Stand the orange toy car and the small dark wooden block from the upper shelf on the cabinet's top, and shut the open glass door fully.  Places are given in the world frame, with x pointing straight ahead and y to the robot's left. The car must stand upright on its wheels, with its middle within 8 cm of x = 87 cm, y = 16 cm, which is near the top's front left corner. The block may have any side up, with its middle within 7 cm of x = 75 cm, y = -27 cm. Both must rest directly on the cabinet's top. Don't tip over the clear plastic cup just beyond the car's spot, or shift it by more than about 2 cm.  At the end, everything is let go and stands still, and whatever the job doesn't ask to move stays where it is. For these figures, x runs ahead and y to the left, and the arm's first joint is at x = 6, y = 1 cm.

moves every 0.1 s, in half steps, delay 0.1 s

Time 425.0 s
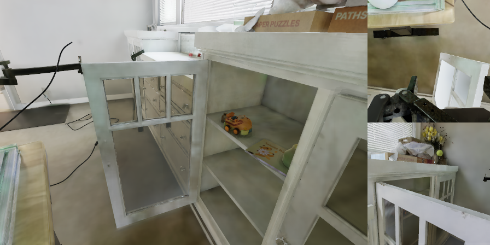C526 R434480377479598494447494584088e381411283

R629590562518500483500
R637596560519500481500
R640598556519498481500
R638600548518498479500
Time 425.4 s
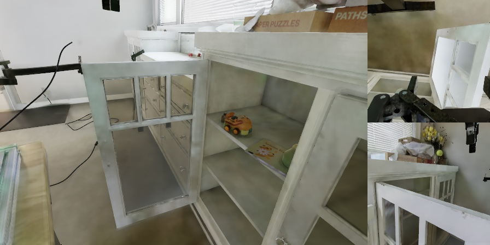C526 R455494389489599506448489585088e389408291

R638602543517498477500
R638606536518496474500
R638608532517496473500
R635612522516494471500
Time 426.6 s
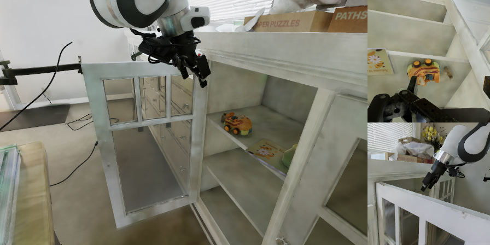C526 R510539396534588534440492580088e427413316

R538570466509488466500
R522550474506488474500
R514536479505490479500
R507520487501492486500
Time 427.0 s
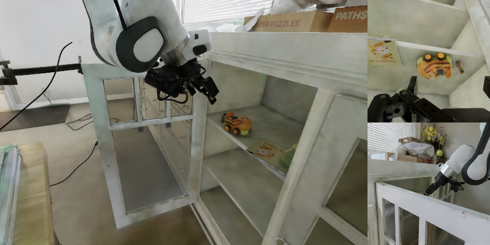C526 R517549391546579540437497578088e438419322

R502508492500494491500
R500500496499496494500
R498496496498496496500
R498496496
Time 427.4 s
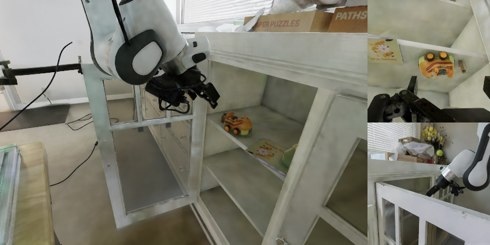C526 R517551390548577542436498577088e441422324

R498496496
R498496496
R496496497
R496496497
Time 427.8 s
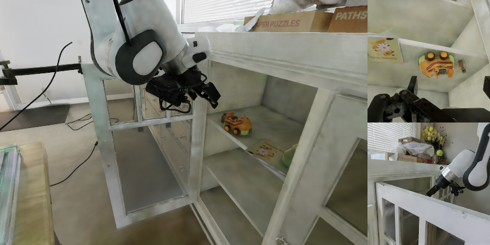C526 R518551389549577542435499576088e441422324

R495496498
R496496497
R496496497
R499496498
hold
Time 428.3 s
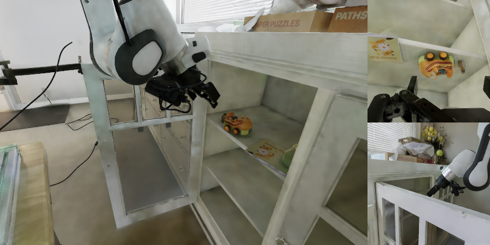C526 R517551389549577542435500576088e441422324

hold
hold
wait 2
R509510516500502500495
R519516531501502497495
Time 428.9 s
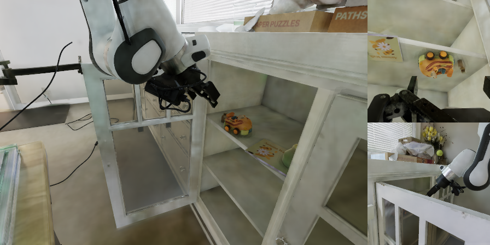C526 R517551389549577542435500576088e441422325

R540532560503504496484
R559548587505506493489
R577566613507508492477
R591580630508510489486
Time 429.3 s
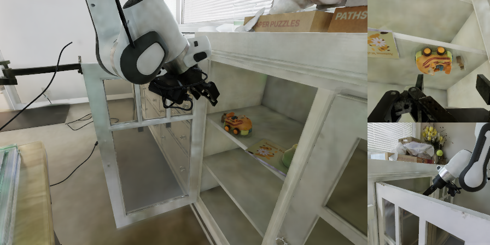C526 R520552396550575543436500576072e442425329

R595586633508510489476
R595586628508510489485
R585578611508510489482
R577570595506510490489
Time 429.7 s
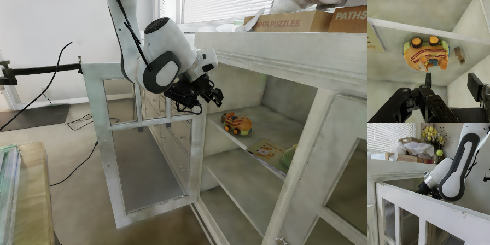C526 R530559413554572543438499579049e447437342

R563560573504508491492
R549550557503506494500
R535542535
R525534521
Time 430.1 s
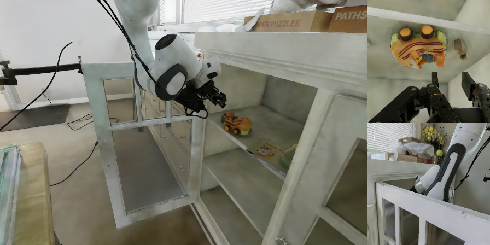C526 R538565424558568544440500580038e449448351

R516530509
R512526505
R508526502
R505528502
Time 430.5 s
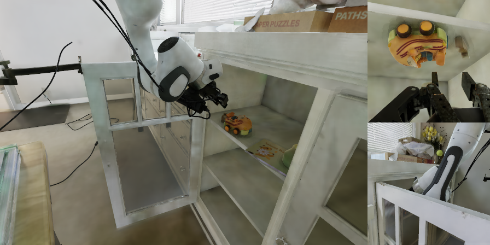C526 R540565425559568544441500580038e450450352

R504526503
R502518504
R502510504
hold
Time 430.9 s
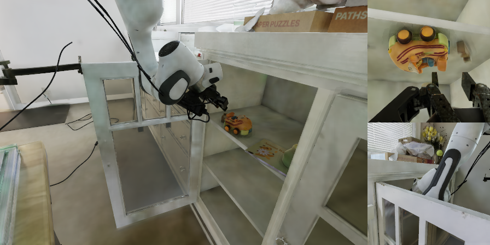C526 R540569426559568543442500581038e450453353

hold
R499496498
R497496499
R496498497
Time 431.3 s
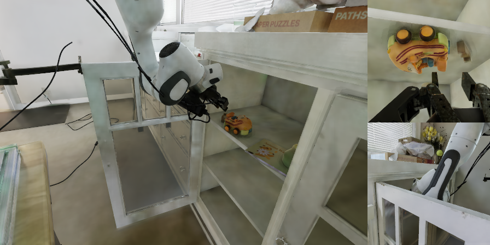C526 R541569426560568543442500581038e450454354

R496498497
R496498497
R496498497
R496498497
R496498497
R500506500503502496500
R501512502507506492500
R511524508508506489500
R520534516507506487500
R532542526506504490500
R542540532506502490500
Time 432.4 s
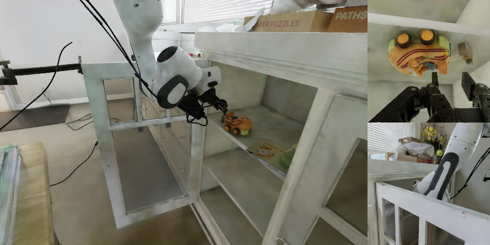C526 R541572426562567542444499583038e450457355

R546534530504500491500
R547532527504500491500
R542530523503502494500e501560522
R538528520502502495500e500556521
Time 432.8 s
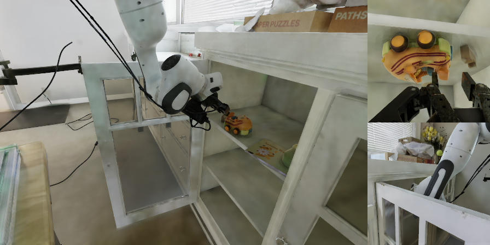C526 R545576429563565543444500583038e452464357

R528520519
R517514518
R510510515
R507510510
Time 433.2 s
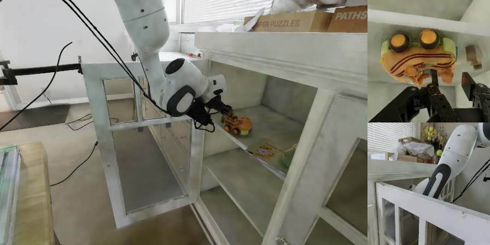C526 R548578430564564542444501583038e452467358

R507510508
R506510506
R506508506
R503506505
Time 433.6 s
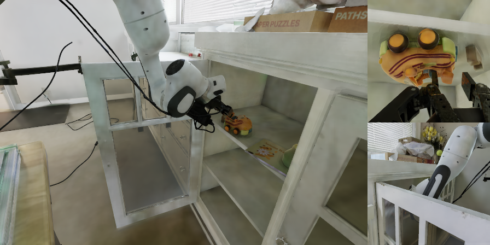C526 R548578431564564542445501583038e452468359

R502502504
hold
hold
hold
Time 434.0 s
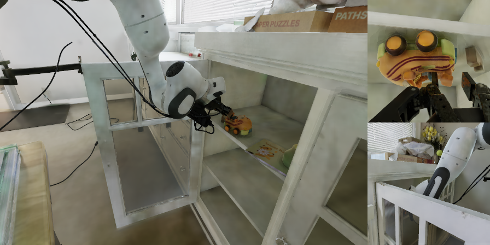C526 R549579432565563542445500584038e451470360

hold
hold
R498498496
R497498495
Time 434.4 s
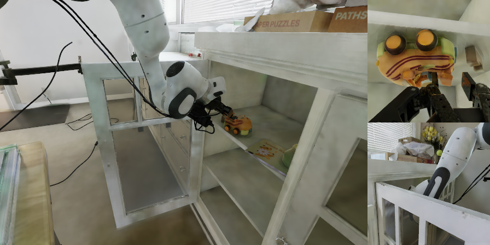C526 R549579432565563543445500583038e451470360

R497498495502500499462
R497498495500500500462
R499500494500500500466
R498502492500500500475
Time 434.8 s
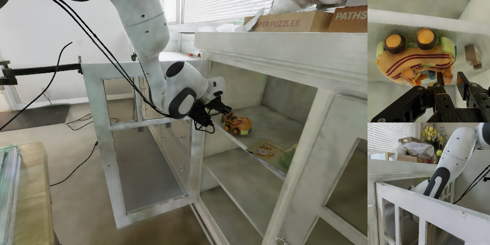C526 R549579432565563543445500583018e451470360

R496502493500500500482
R497502495500500500482
R496502497501500502482
hold
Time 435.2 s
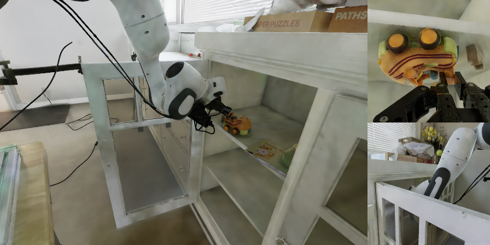C526 R549579431565562543445500583018e452470360

hold
hold
hold
hold
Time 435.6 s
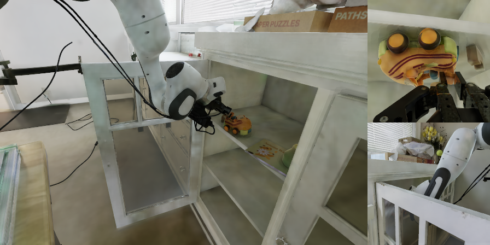C526 R549579431565562543445500583018e452470359

hold
hold
hold
R495488496
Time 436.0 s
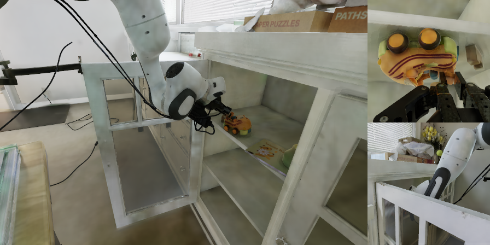C526 R549579431565562543445499583017e452469359

R493476495
R493464495
R495452496
R499454498
